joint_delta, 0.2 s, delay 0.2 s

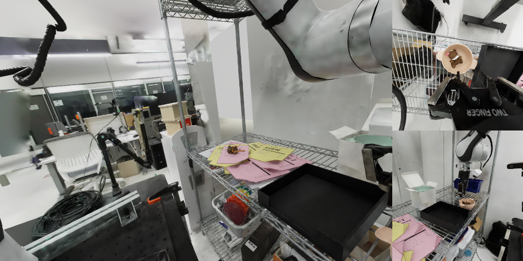R joints -20 45 1 -88 0 135 -31, 678 -221 116, 3 1 -100, -22 98 0, 60. Camera 308 -266 342, 32 92 -23, 92 -36 -16

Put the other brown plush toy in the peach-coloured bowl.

R562449484428506509634501
